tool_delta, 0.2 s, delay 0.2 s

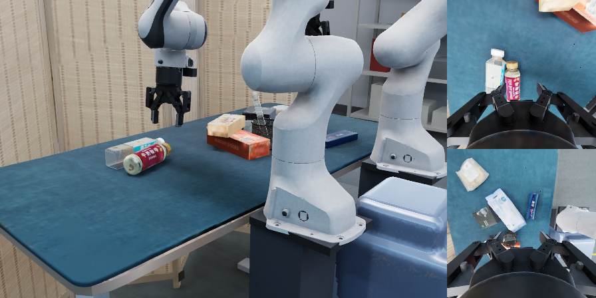R 268 181 1576, 4 100 0, 74 -3 -67, 85. L -162 354 1364, -7 99 -12, 89 1 -46, 72. Camera 481, 0 30 95, 100 0 0

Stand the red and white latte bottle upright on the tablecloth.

L466476523500484501501
